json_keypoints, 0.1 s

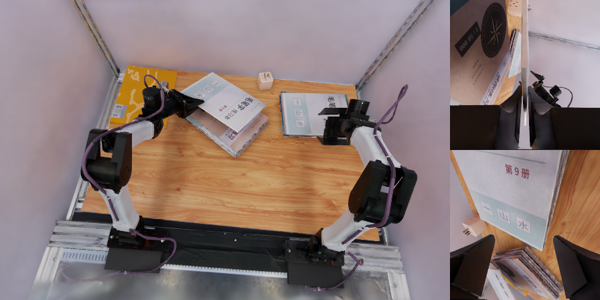R 461 -344 106, 55 -3 -83, -83 -5 -55, 83. L 492 138 156, 68 -68 -28, 25 -14 96, 4. Camera -42 17 921, 41 1 -91, 7 -100 2
{"right": {"points": [394.9, -340.2, 205.9, 504.3, -341.3, 134.5, 418.2, -346.6, 77.5]}, "left": {"points": [410.1, 218.8, 189.6, 495.3, 136.1, 168.0, 489.1, 139.6, 144.6]}}

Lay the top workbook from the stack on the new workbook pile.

{"right": {"points": [402.5, -353.2, 187.9, 494.8, -349.1, 95.4, 398.3, -354.3, 57.2]}, "left": {"points": [407.9, 217.5, 197.2, 487.1, 128.8, 178.3, 482.9, 131.4, 158.9]}}
